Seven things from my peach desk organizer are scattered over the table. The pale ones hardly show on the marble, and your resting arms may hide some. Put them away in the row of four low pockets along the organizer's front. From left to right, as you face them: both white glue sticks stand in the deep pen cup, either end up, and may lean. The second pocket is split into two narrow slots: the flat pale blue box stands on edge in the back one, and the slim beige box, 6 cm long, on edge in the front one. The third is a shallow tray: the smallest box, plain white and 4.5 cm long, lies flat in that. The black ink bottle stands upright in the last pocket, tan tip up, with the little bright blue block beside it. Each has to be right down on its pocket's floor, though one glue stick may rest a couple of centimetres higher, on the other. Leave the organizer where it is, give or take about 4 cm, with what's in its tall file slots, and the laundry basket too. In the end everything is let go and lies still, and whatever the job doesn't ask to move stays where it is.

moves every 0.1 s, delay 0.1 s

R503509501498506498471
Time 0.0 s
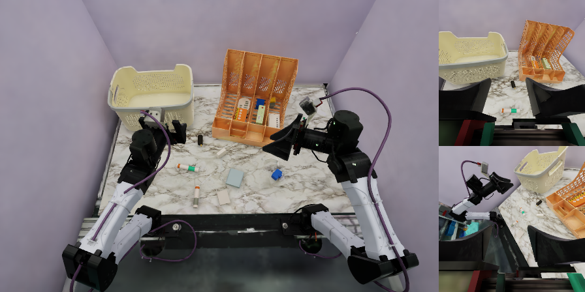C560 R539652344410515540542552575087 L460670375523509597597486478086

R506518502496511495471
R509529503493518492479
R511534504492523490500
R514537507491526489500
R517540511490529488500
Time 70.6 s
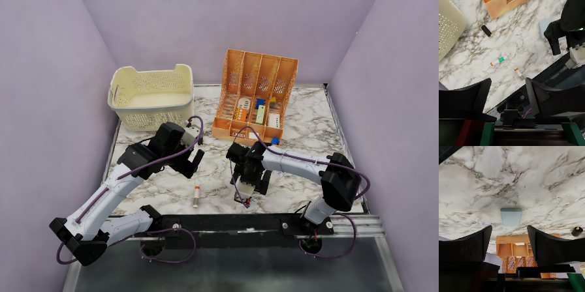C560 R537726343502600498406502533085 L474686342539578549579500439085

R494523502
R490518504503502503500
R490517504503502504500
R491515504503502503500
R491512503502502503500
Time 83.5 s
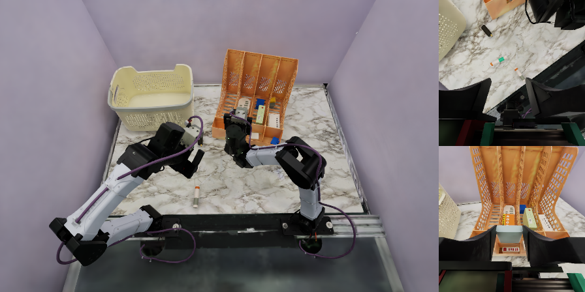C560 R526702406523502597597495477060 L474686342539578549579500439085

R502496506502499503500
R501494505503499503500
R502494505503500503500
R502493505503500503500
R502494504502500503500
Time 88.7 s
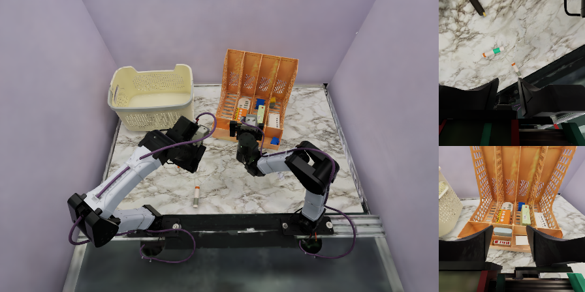C560 R533703398511503599599495489080 L476696343525591532586494450049

R516472467498479503506 L498521495482489506500
R517476468497480503505 L498519495483489506500
R517482466496479501500 L498518495483489506500
R516486464495478500500 L499518494482489506500
R516490464493478499500 L498518493482489506500
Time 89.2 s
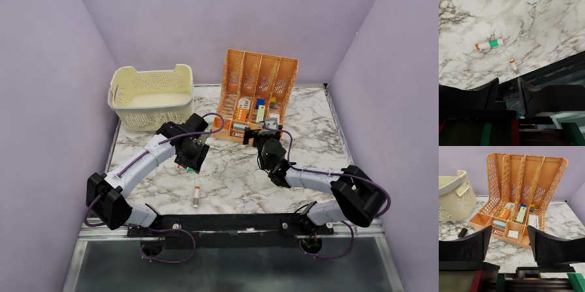C560 R542692386489502599599497511085 L477704343515597517592493461049

R516492462493478499500 L498518493482489506500
R515494461492477498500 L498518492481488506500
R513501461491477497500 L498517492482489506500
R509506465490479497500 L499520492479487507500
R505511469489481497500 L498522490477487508500
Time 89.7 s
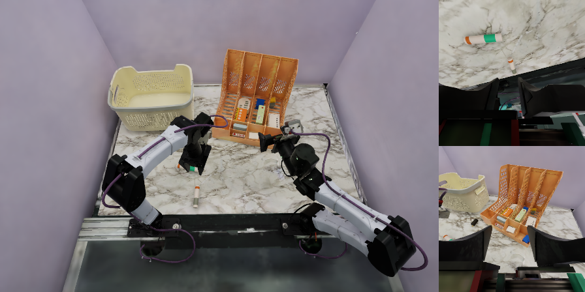C560 R552681374468501595595498532085 L478712344507600499596493474049

R499515477489485497500 L498515490481489507500
R495514484491489498500 L497513490482490506500
R493508490494492499500 L497509489484490506500
R495501494497495501500 L497508490484491506500
R497496496499497502500 L496508489484492506500
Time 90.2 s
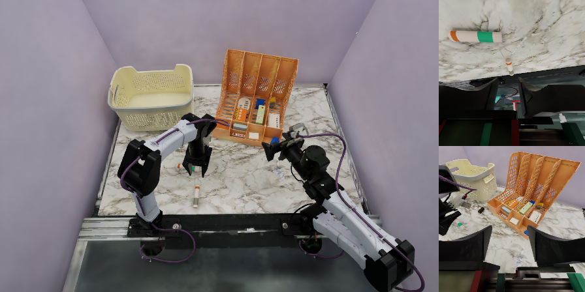C560 R553685367456510589590498545085 L480720344502598482599496486049

R499494497 L495506488486493505500
R500493498 L495503489489494504500
R500493499 L495503489490495503500
R500493501 L495504489490495504500
R500493501 L495504490490495504500
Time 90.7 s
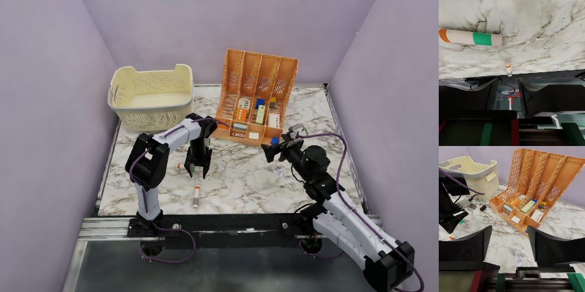C560 R553685366454511588588499547085 L480724344500596473600498491049

R500494501 L494502491491496503500
R500497501 L495499491492497503500
L495496492494497502500
L495496491494498502500
L495496491494498502500
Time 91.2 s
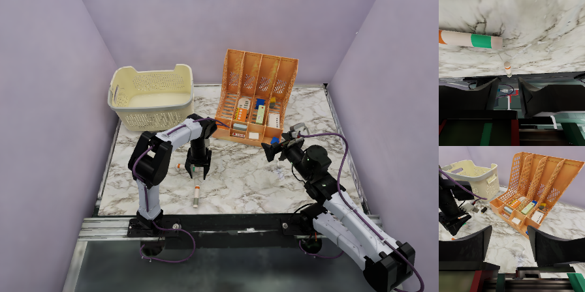C560 R552683366454510588589500547085 L480726343499595470600499493049

L494496491494498502500
L495496491495498502500
L495497493495499502500
L497498495497499502500
L498499497
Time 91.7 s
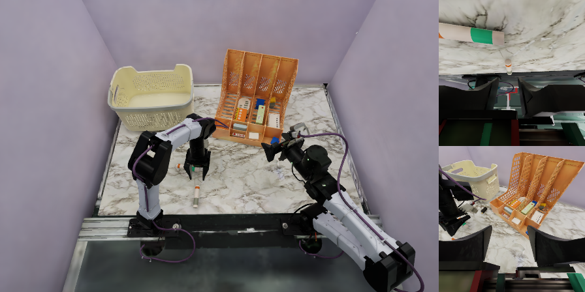C560 R552683366454510588589500547085 L479725342499594466600500495049

hold
hold
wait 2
L500513497
L500523493
L500525492
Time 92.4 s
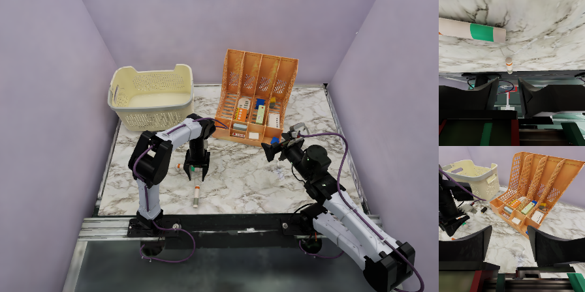C560 R552684366454510588589500547085 L478726341498593464600501496049

L501528492
L503527495
L503528495
L503526494
L504521496
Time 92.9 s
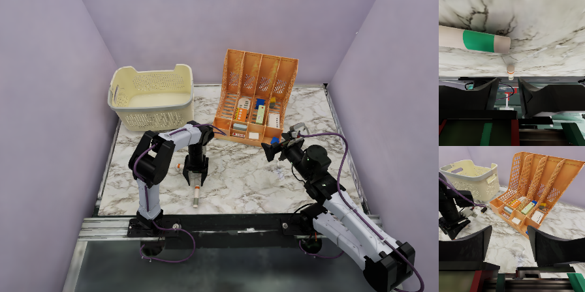C560 R552684366454510588589500547085 L477732338497593464600502497049

L505518496
L504517496
L503517495
L503518494
L503515495
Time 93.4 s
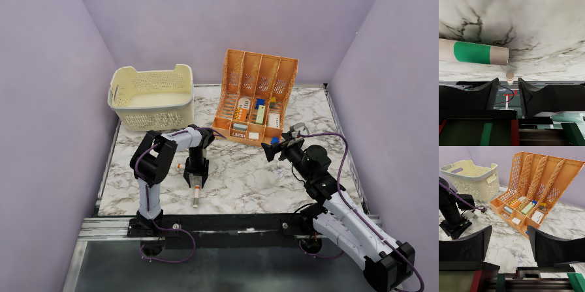C560 R552684366454510588589500547085 L477737337498593465600501497049

L503513495
L502511495
L502510495
L502509495
L502508495
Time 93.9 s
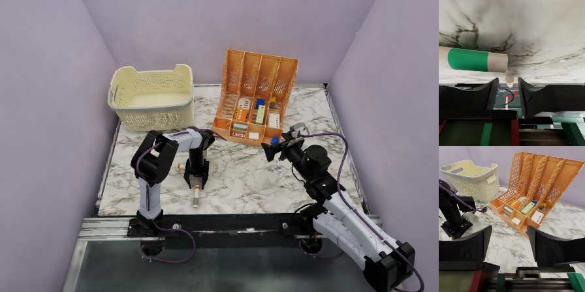C560 R552683366454510588589500547085 L477740337498594465600501498049

L502507495
L501507495
L501506496
L501504498
L501503500
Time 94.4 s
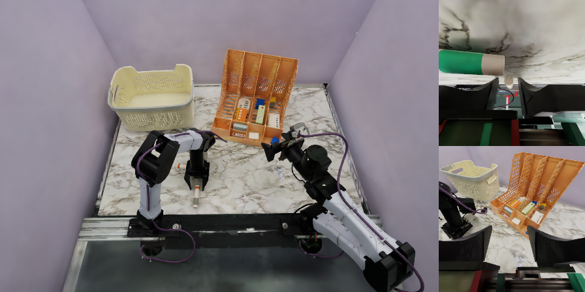C560 R552683366454510588589500547085 L478741336498593464600500497049

L500503500
L500503501
L499503501
L499502501
L499502501
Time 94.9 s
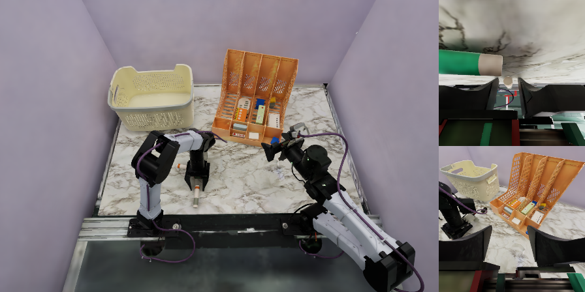C560 R552683366454510588589500547085 L478741335499593464600500497048

L499502501
L499502501
L499502501
L499502501
L499502501501500500494
L499502501501500500494
L499502501501500500488
L499502502501500501488
L499502502501500501488
L499502504502500501488
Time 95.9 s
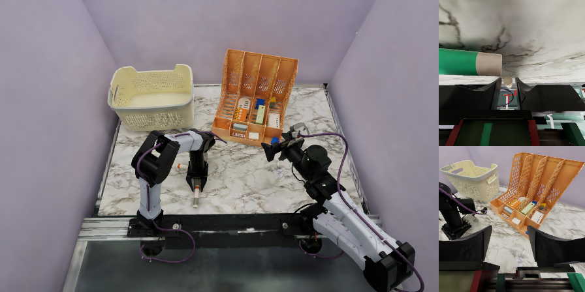C560 R552683366454510588589500547085 L478741335499593463600499497034

L499502504502500501488
L498502504502501501488
L498502504502501501490
L498502504502501501493
L498502504502501501494
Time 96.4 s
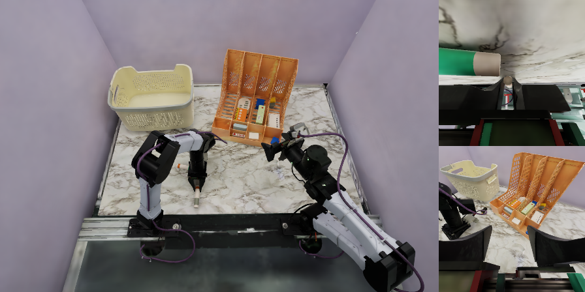C560 R552683366454510588589500547085 L479741334500593462600499497020

L498502504502501501494
L498502504502501501494
L498489505503501501504
L498477506503501501500
L501463513508501501500
L504450520514500501500
L510445526520499499500
L511447526523499499500
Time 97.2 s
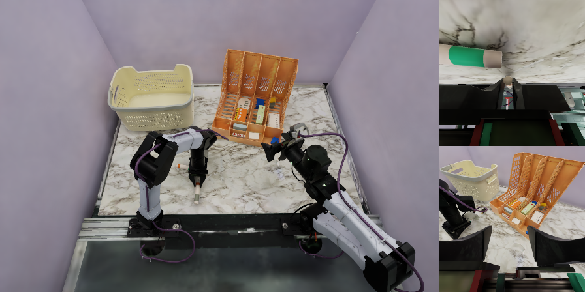C560 R552683366454510588589500547085 L479737340498596472600501496019

L510454525523498500500
L509460526523497501500
L511461530525497500500
L513460535528497498500
L515458538530498497500
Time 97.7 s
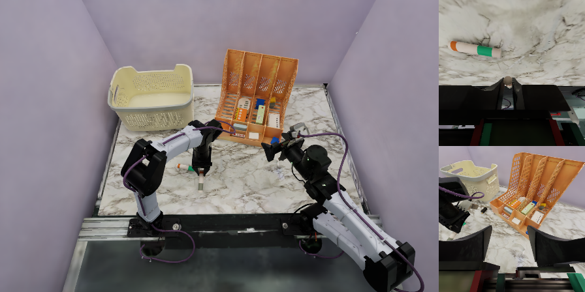C560 R552683366454510588589500547085 L484727349496600500600504496019

L515456540532498496500
L516457542532498496500
L516458543533497496500
L517457544533497496500
L517454544534497495500
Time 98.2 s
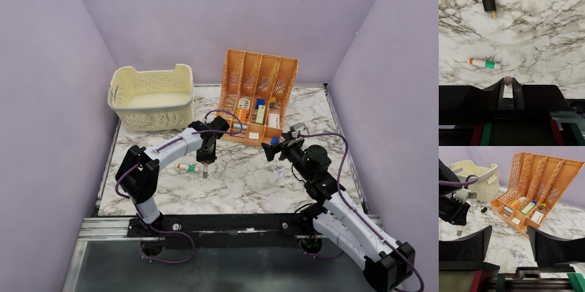C560 R552683366454510588589500547085 L488720361496595531600506497019

L517451545534498495500
L516448545535498495500
L515448545535498495500
L514449544535498496500
L513449542535498496500
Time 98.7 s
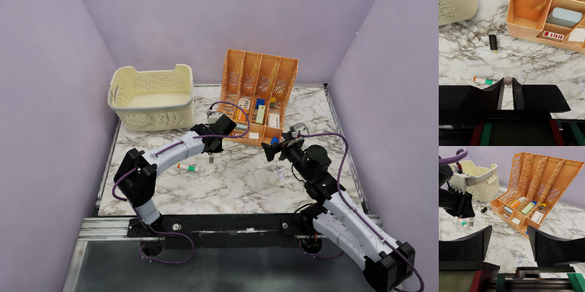C560 R552683366454510588589500547085 L495711374497579562600504500019

L511449541535498497500
L512448541535499497500
L512445541535499497500
L510448536531499496500
L508451530526499496500
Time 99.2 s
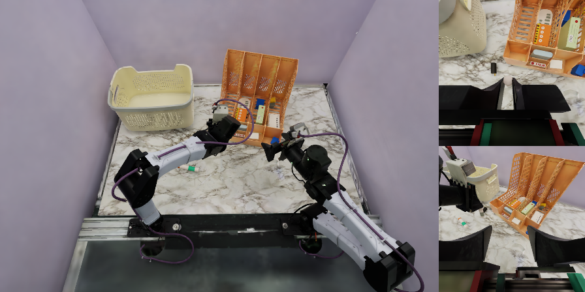C560 R552683366454510588589500547085 L500704387497553584600504501019

L505460520519499497500
L503468513513499497500
L501476507508499498500
L500481504506500499500
L499483503504500499500
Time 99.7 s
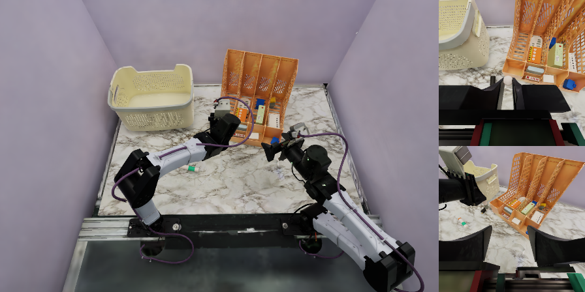C560 R552683366454510588589500547085 L501697393497539592600502502019

L500484502504500499500
L500485502503500499500
L500486501503500498500
L500487501502500498500
L501488501502500497500
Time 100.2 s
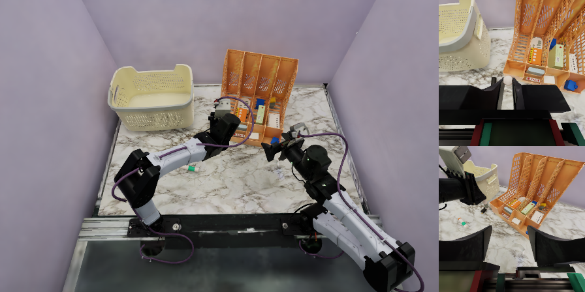C560 R552683366454510588589500547085 L501696393497538593600504502019

L501489501502500497500
L501491501
L501494501
L501496501
L501498501
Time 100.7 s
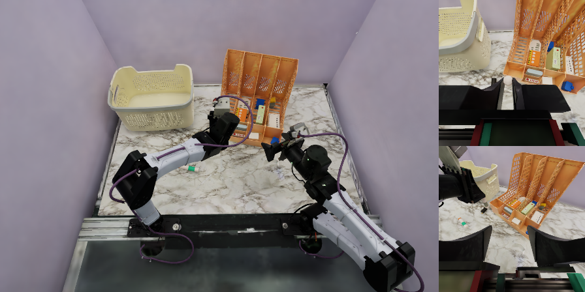C560 R552683366454510588589500547085 L501693393497536593600502502019

hold
hold
hold
hold
L499496512
L498490524
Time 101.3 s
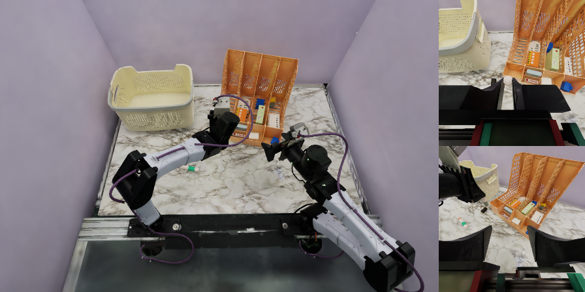C560 R552683366454510588589500547085 L501692393497535593600501502019

L499490537
L496499545497500503500
L497516545494501506500
L500525541493503507500
L501533530493504507500
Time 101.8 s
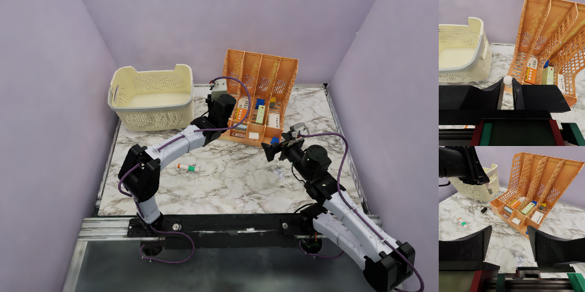C560 R552683366454510588589500547085 L500683408495530595600495506019

L501537522493504506500
L502533512494504505500
L503525508495504503500
L503518505497503502500
L502515505497503502500
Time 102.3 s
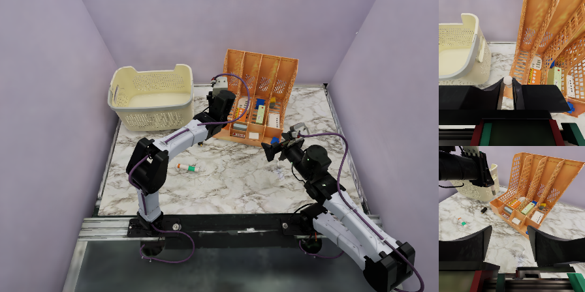C560 R552683366454510588589500547085 L500688414496534594600499505019

L501515505497502502500
L501516504497502502500
L501519504497501502500
L501521502
L501522501
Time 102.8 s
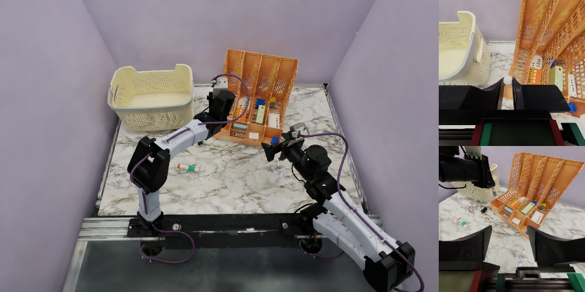C560 R552683366454510588589500547085 L500691415497535594600500503019

L500524499
L499532498
L498540497
L498543498
L498543498
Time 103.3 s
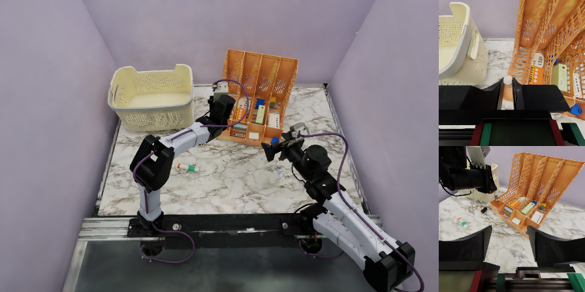C560 R552683366454510588589500547085 L501698415497535594600500503019

L499538498
L499534498
L499528498
L498524498
L498521497
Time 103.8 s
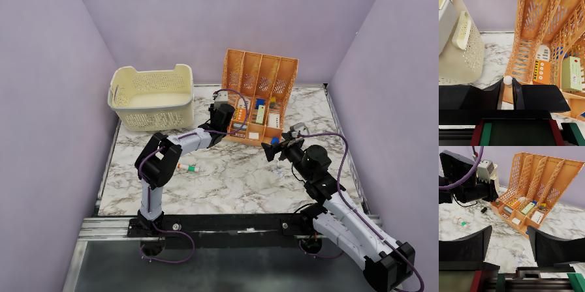C560 R552683366454510588589500547085 L501709415497536593600501503019

L497520497
L497521496
L497521496
L497522496
L496521496
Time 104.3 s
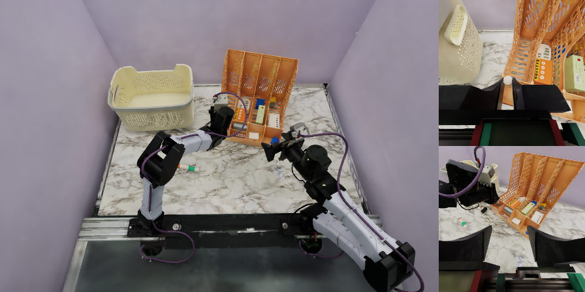C560 R552683366454510588589500547085 L501713416497535594600500503019

L496518495
L496515495
L496513495
L496512495
L496512495498500502514
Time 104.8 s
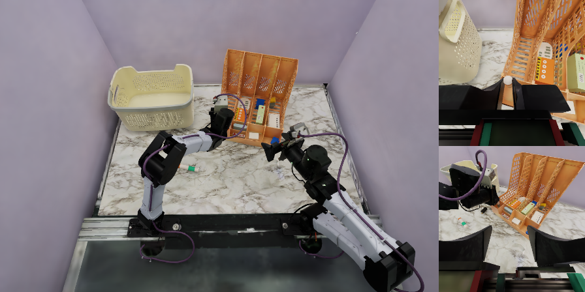C560 R552683366454510588589500547085 L501715416497535594600499503019

L496512495498500502507
L497511496498500502506
L498508497
L498506498
L499504498
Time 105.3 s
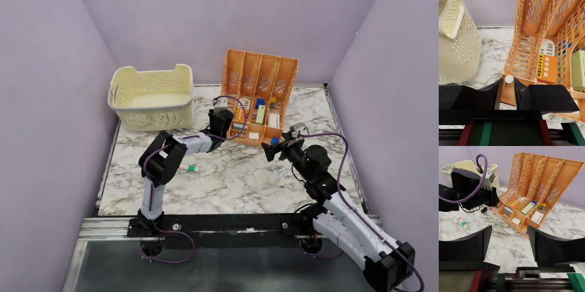C560 R552683366454510588589500547085 L500717415497535594600500503027

L499503499
L499502499
L499502499
L498502499
L498501499
L499501499
L499501499
L499501499
L499501499
L499501499
L499501499
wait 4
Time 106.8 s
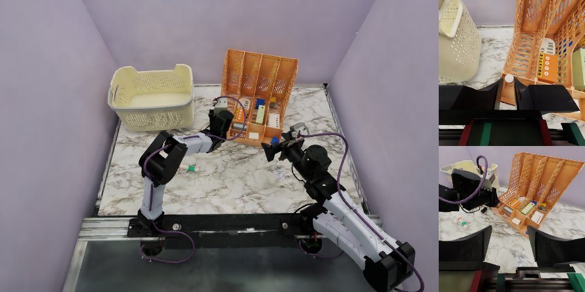C560 R552683366454510588589500547085 L500717415497536593600501503027

hold
hold
hold
R504496492496500497500 L499490501
R508492485491500495500 L499481500
R513492474486500492500 L499469500
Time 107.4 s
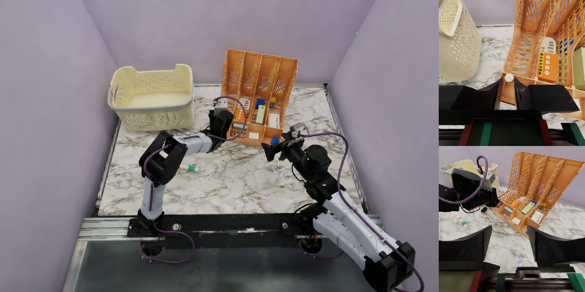C560 R552683366454510588589500547085 L500718414497536593600501503027

R517497467481500490500 L499454500
R519510463478500488500 L494443492503499497500
R519522462475500487500 L488435483505499496500
R515529470477500488500 L489441484506499495500
R512532475481500490500 L483460478506499496500
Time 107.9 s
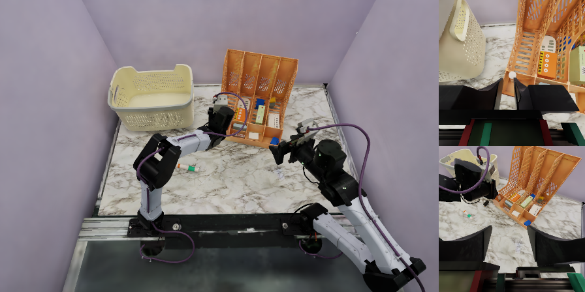C560 R557675357455526585589500547085 L498710411496539592600504503027

R510530481486500492500 L480485471503500497500
R508527484489500494500 L476501466
R507518488492500496500 L479502469503501496526
R505513491495500497500 L483497474506501493526
R503511493496500497500 L486499477508501492519
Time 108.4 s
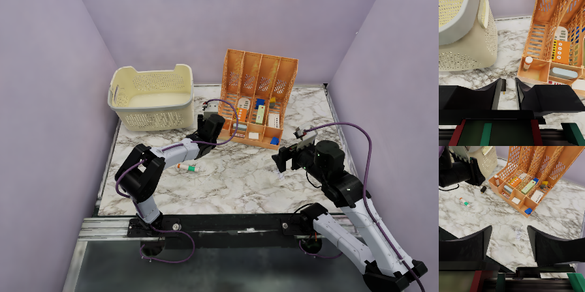C560 R560682352457539581589500546085 L487711399492542590600509504042

R503509495497500498500 L494493487509501491500
R502508495497500498500 L498495492509501491500
R503508496497500498500 L502495496510501490500
R502507496498500498500 L501498495509501491500
R502505497 L501497495509501491500
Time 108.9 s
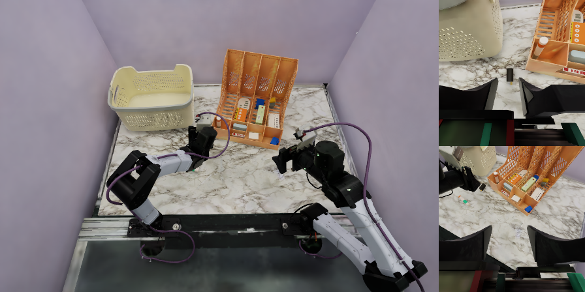C560 R560683351458542581589500546085 L480719390492543590599509505052

R500504498 L504492498509501490500
R501504500 L507486501509501490500
R501504500 L509485503509501490500
R500503500 L509485503509501491500
R500503500 L508487502508501491500
